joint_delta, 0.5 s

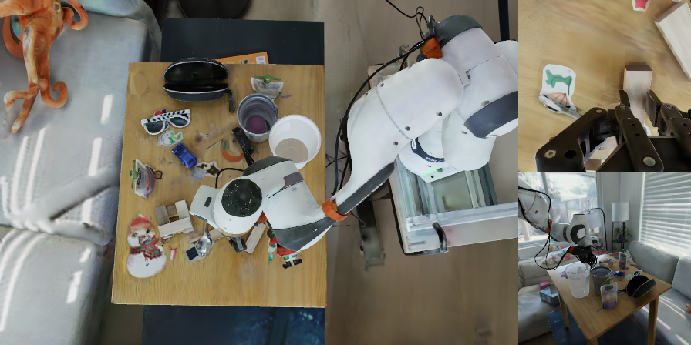R joints -15 7 32 -118 -5 132 5, 583 173 20, 14 4 -99, -27 96 0, 24. Camera 528 294 1235, -3 -20 -98, -99 14 0

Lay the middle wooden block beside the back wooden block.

R498485501519513463491476
